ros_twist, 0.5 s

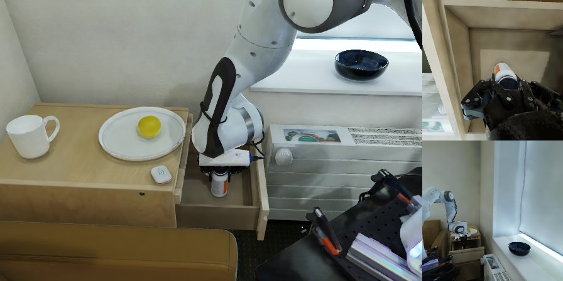R 527 159 80, 0 0 -100, 56 83 0, 51. Camera -71 564 829, 66 -41 -64, -53 -85 0

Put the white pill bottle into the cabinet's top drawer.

twist: {linear: {x: 0.000, y: 0.001, z: 0.000}, angular: {x: 0.00, y: 0.00, z: 0.00}}
gripper: {position: 0.011}
